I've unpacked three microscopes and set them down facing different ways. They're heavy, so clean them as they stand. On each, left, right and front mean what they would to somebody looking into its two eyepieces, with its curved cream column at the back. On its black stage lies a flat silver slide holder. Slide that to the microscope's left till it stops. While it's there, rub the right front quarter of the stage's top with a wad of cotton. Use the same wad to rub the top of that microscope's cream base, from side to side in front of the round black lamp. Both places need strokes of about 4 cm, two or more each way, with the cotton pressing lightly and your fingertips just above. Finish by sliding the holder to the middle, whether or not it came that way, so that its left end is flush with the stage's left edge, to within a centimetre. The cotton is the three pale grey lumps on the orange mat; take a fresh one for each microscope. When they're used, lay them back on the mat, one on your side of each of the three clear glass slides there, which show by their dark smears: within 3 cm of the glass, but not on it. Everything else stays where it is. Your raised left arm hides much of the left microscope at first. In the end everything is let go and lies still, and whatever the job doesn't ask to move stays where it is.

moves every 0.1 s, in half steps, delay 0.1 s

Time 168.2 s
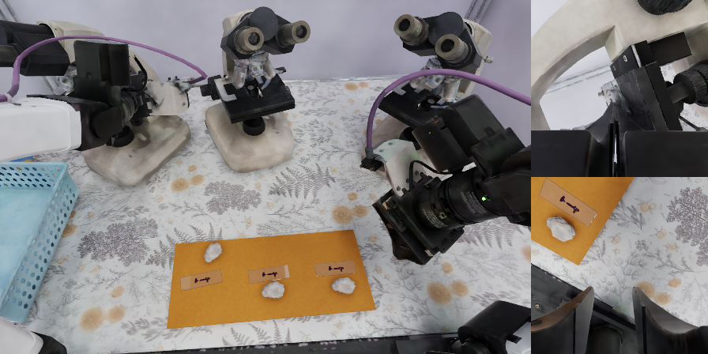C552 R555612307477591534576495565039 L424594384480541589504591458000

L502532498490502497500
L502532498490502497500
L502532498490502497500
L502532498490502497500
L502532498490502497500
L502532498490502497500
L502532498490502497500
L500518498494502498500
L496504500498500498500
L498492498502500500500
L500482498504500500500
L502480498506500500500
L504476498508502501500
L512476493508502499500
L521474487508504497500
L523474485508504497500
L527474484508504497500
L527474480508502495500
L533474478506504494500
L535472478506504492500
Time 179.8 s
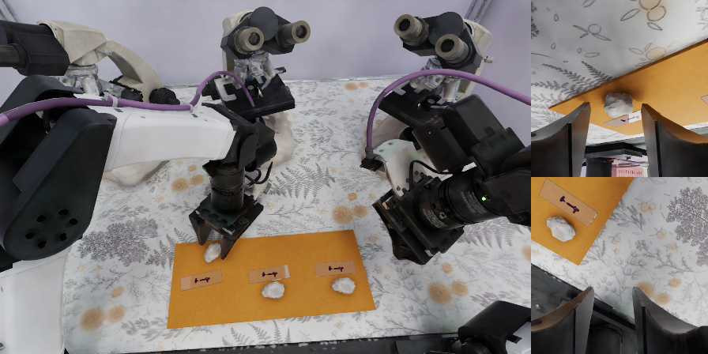C552 R555612307477591534576495565039 L474640317488598485583502445049

L495508490
L496504494
hold
hold
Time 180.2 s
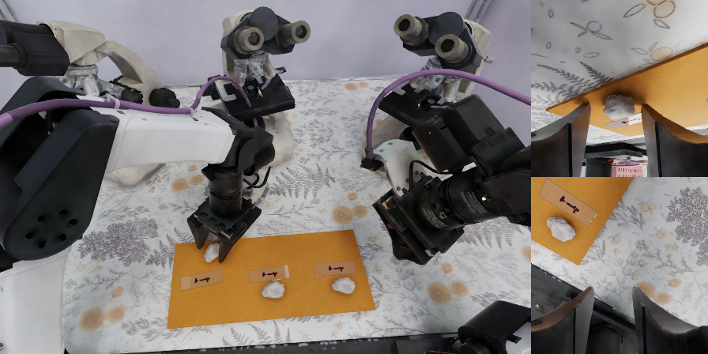C552 R555612307477591534576495565039 L473641316487598484584502445049

hold
L502498500500502500460
L502498500500502500460
L502498500500502500460
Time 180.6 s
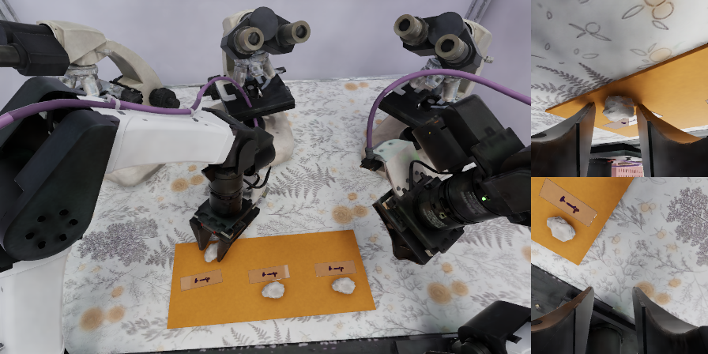C552 R555612307477591534576495565039 L473641316487598484583502445032

L500498500500500500476
L500498500500500500476
L500498500500500500476
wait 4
L500470500
L500442500
L497442512516504501490
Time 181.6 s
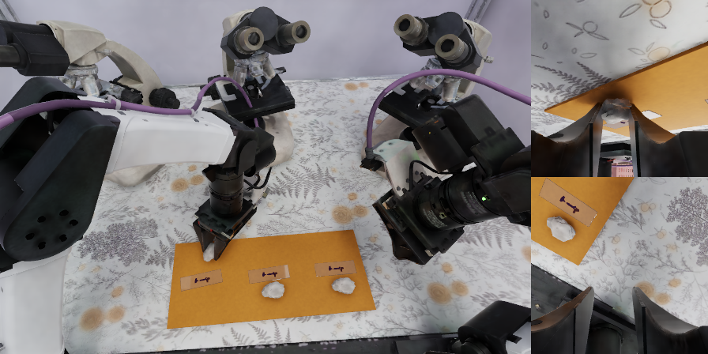C552 R555612307477591534576495565039 L473641316486598483583502445024

L498446528534506502490
L492454538548508503490
L487464543556508506490
L483472553560504506490
